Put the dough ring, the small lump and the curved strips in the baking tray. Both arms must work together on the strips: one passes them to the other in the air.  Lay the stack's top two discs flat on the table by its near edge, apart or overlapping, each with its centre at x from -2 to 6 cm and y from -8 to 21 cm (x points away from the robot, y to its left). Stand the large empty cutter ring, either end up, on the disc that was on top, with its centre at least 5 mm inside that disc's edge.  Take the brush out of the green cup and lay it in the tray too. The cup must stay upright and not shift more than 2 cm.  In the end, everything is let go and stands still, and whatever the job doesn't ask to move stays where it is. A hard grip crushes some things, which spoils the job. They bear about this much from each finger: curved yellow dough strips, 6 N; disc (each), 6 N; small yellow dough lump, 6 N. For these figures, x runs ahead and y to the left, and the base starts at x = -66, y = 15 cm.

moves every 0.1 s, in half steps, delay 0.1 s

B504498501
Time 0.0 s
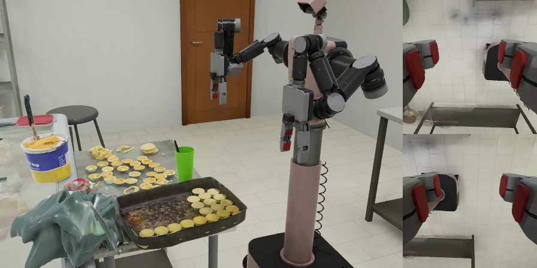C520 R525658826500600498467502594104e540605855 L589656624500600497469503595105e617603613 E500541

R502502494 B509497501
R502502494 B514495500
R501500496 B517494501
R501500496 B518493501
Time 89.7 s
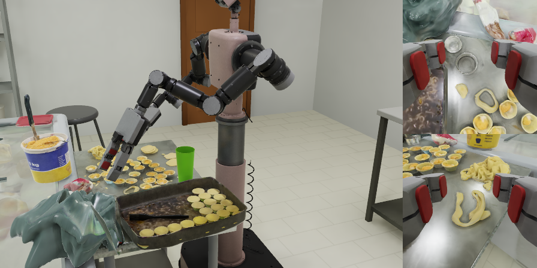C520 R400696767452541422416503554085e491637887 L409675624453585476453499588084e512614648 E500541

hold
hold
hold
hold
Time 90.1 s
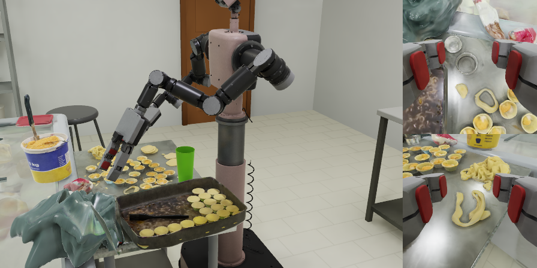C520 R400696767452541422416503554085e491637887 L409675624453585476453499588084e512614648 E500541

hold
hold
hold
hold
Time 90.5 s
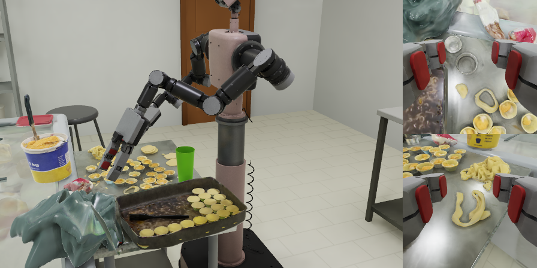C520 R400696767452541422416503554085e491637887 L409675624453585476453499588085e512614648 E500541

hold
hold
hold
hold
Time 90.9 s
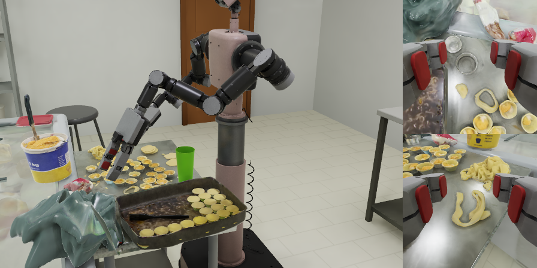C520 R400696767452541422416503554085e491637887 L409675624453585476453499588084e512614648 E500541

hold
hold
hold
hold
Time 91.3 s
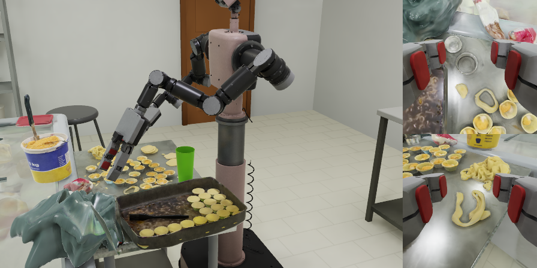C520 R400696767452541422416503554085e491637887 L409675624453585476453499588084e512614648 E500541

hold
hold
hold
hold
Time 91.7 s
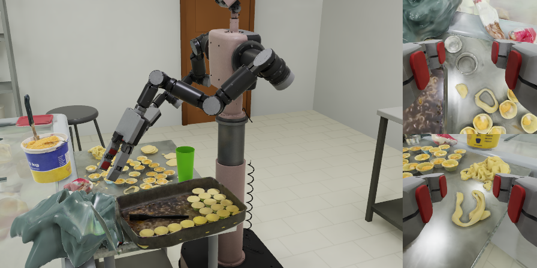C520 R400696767452541422416503554085e491637887 L409675624453585476453499588084e512614648 E500541

hold
hold
hold
hold
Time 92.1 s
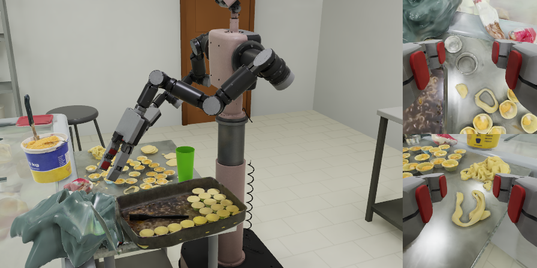C520 R400696767452541422416503554085e491637887 L409675624453585476453499588085e512614648 E500541

hold
hold
hold
hold
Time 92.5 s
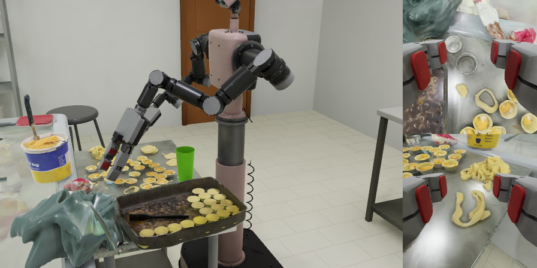C520 R400696767452541422416503554085e491637887 L409675624453585476453499588084e512614648 E500541

hold
hold
L497510503500500500487
L495522507500500500489
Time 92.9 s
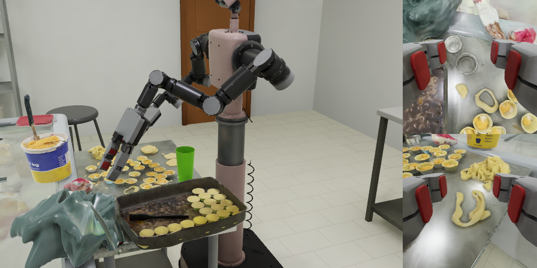C520 R400696767452541422416503554085e491637887 L408675624453585476453499588068e512615648 E500541

L497528508500500500516
L498518506
L498518506500500500481
L496524505500500500478
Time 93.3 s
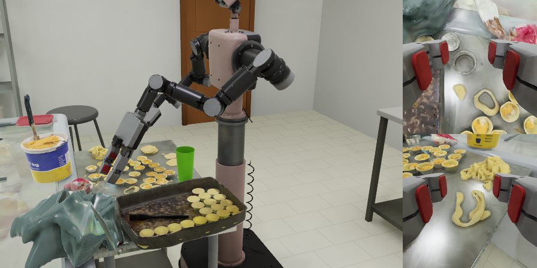C520 R400696767452541422416503554085e491637887 L408680625453585476454499589056e512616649 E500541

L498528506501500498511
L497526508
L495526507
L496522505
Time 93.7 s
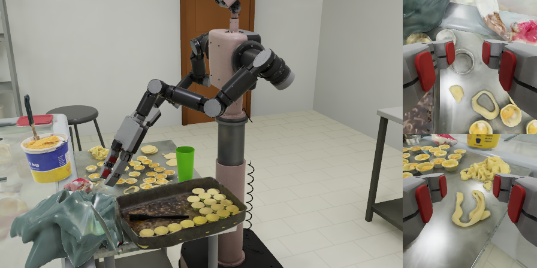C520 R400696767452541422416503554085e491637887 L407685626453585476454499589053e513617649 E500541

L498522506498500499478
L497524508498500499485
L497528509500500500515
L495528507
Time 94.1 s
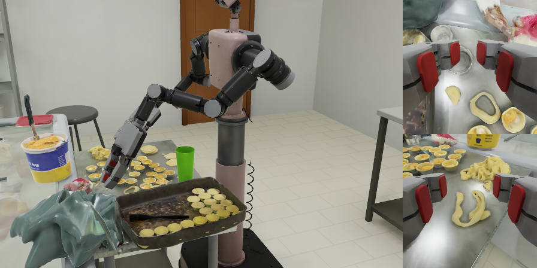C520 R400696767452541422416503554085e491637887 L406690628453585476454500589028e513618651 E500541

L495528507500500500507
L498520506
L499522504
L499526502
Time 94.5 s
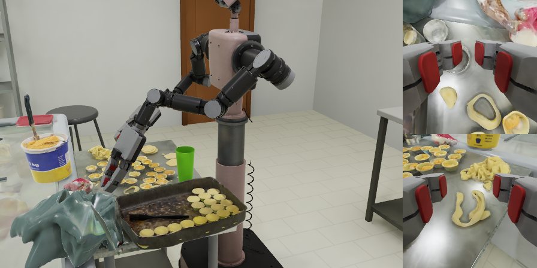C520 R400696767452541422416503554085e491637887 L405695629453585476454500589030e513619651 E500541

L501528503500500500494
L499524502
L500524506500500500508
L499524510
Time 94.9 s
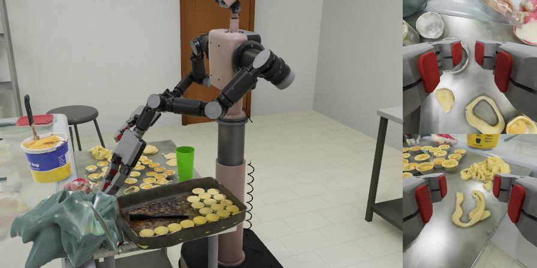C520 R400696767452541422416503554085e491637887 L405700630453585476454500589025e514620652 E500541

L499518508500500500505
L497506516
L494500523
L494500523500500500506e490488503
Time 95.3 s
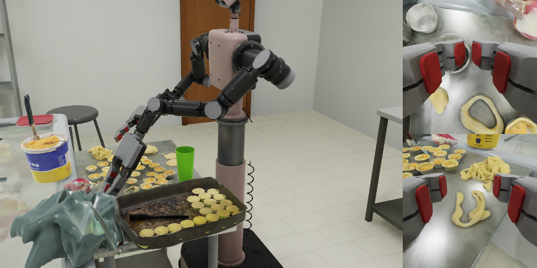C520 R400696767452541422416503554085e491637887 L405704633453585476454500589025e514620653 E500541

L494500523e491486501
L492498523
L493498521500500500506
L497476514
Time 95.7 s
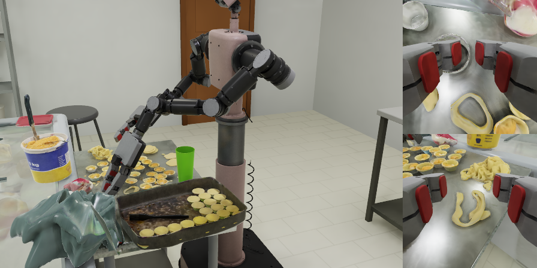C520 R400696767452541422416503554085e491637887 L403704637453585475454500589027e512618655 E500541

L500452506
L504452489500500500527
L509460474500500500521
L512464466500500500528
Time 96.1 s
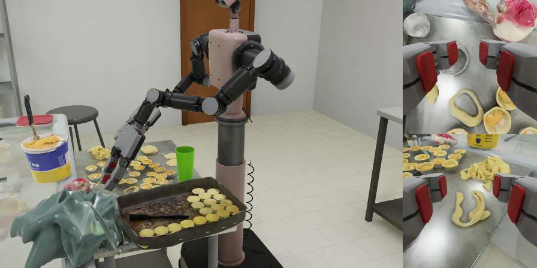C520 R400696767452541422416503554085e491637887 L403695638453585476454500589047e512617654 E500541

L512466466502500501520
L511470468502498501524
L510472472500498500516
L505484485500500500506
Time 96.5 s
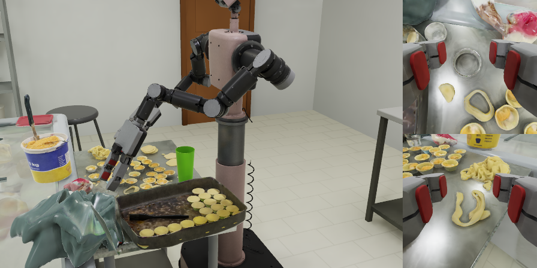C520 R400696767452541422416503554085e491637887 L406689631453585476453499589084e513618650 E500541

L501494496e502498488
hold
hold
hold
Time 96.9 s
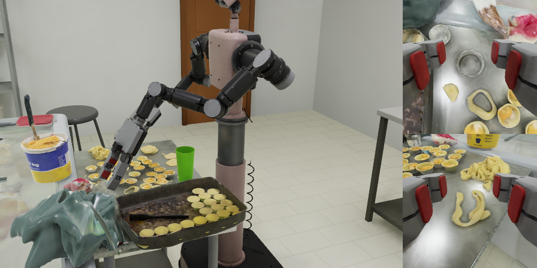C520 R400696767452541422416503554085e491637887 L406688630453585476454500589086e513617648 E500541

hold
hold
hold
hold
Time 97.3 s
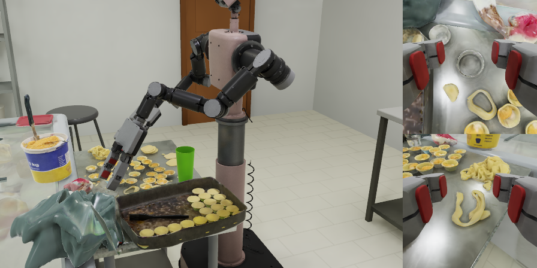C520 R400696767452541422416503554085e491637887 L406688630453585476454500589086e513617648 E500541

hold
hold
hold
hold
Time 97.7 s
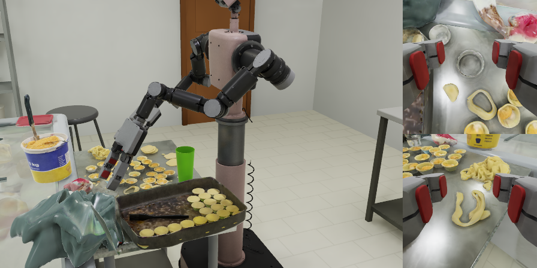C520 R400696767452541422416503554085e491637887 L406688630453585476454499589086e513617648 E500541

hold
hold
hold
hold
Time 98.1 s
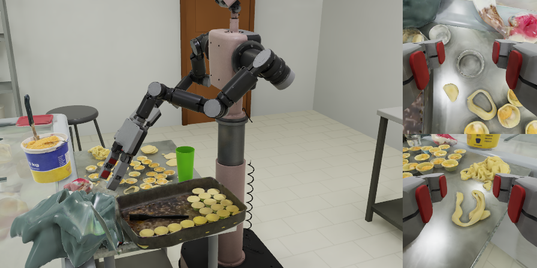C520 R400696767452541422416503554085e491637887 L406688630453585476454499589087e513617648 E500541

hold
L501512503
L502524505
L504528508
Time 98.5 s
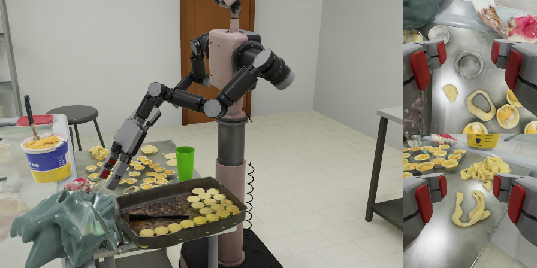C520 R400696767452541422416503554085e491637887 L406689630453585476454499589086e513618648 E500541

L504520506
L502520505
L501524503
L503528503
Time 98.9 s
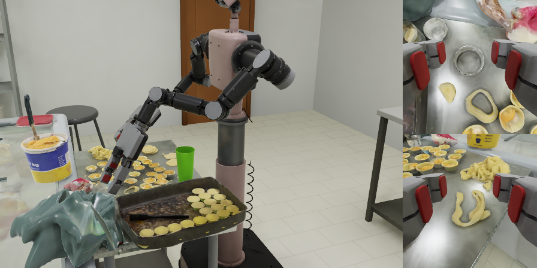C520 R400696767452541422416503554085e491637887 L407694631453585476454499589086e514620649 E500541

L503528503
L502528505
L501524503
L502526501
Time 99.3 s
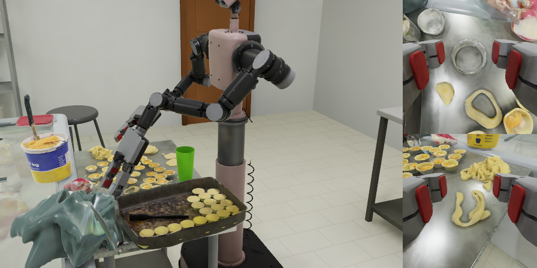C520 R400696767452541422416503554085e491637887 L407699631453585476454499589085e515621649 E500541

L502528501
L502524501
L500510500500500500494
L500502500499500502492
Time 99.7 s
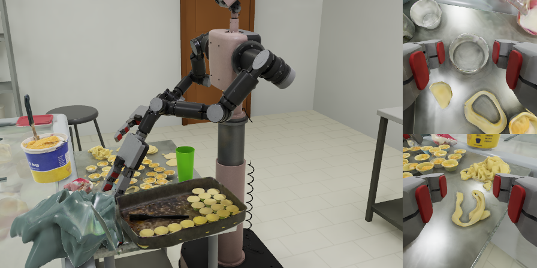C520 R400696767452541422416503554085e491637887 L407704631453585476454499589082e516622650 E500541

L500500500500500500493
L502502501500500500492
L500498500498500499494
L500500500498500499495
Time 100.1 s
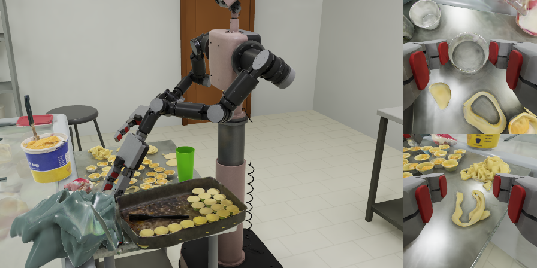C520 R400696767452541422416503554085e491637887 L407704631452584475454500589067e516623650 E500541

hold
L500500500500500500505
hold
hold
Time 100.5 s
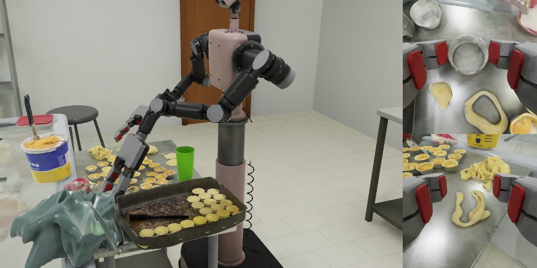C520 R400696767452541422416503554085e491637887 L407704631453585475453500589064e516623650 E500541

L500482500
L500464500
L499440502
L500424500
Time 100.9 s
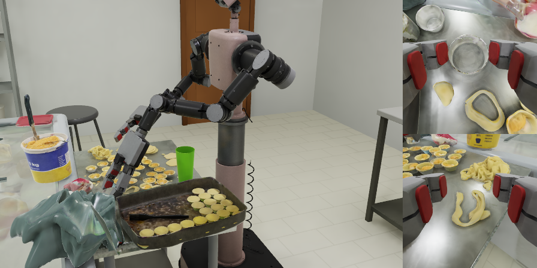C520 R400696767452541422416503554085e491637887 L408699631453585475453500588063e516622650 E500541

L498434499
L496450501
L497474501
L498492499
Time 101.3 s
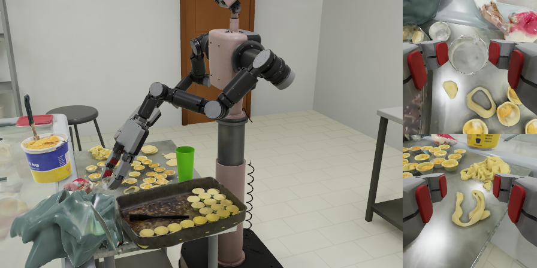C520 R400696767452541422416503554085e491637887 L408688631453585475453500588063e514619649 E500541

hold
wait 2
L501500509500504500500e503502499
L503502533501516498500e505508498
L509508565501530496500e510514495
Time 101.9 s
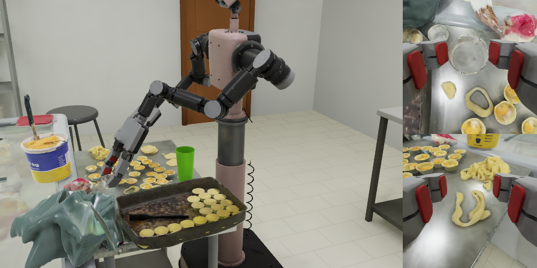C520 R400696767452541422416503554085e491637887 L407686633452584477456500590063e514619649 E500541

L518510595500542494500e515520495
L532514626500554494500e519524494
L547514650500566494500e524530493
L569516666500574494500e528532493
